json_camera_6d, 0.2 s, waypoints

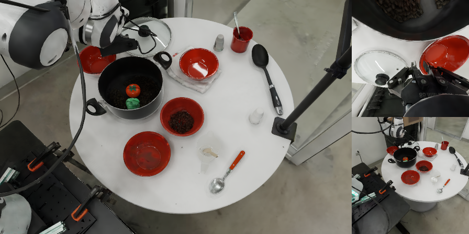R -257 -278 1050, -12 27 96, -94 28 -20, 30. Camera 871, -1 -45 -89
{"arm": {"position": [-0.257, -0.278, 1.050], "rotation": [0.317, 0.923, -0.218, -0.941, 0.277, -0.196], "gripper": 0.030}}

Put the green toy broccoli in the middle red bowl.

{"arm": {"position": [-0.258, -0.288, 1.028], "rotation": [0.316, 0.923, -0.221, -0.941, 0.275, -0.198], "gripper": 0.030}}
